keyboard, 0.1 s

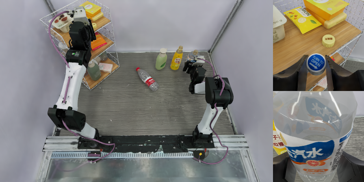R 372 829 699, 6 2 100, 100 1 -6, 58. L -259 501 654, -17 6 98, 98 -2 17, 29. Camera 959, -1 87 50, 100 1 0

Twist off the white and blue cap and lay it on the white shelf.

R> d7 f8 w13 e1 x41 L> a3 f4 w8 k1 q1 x29
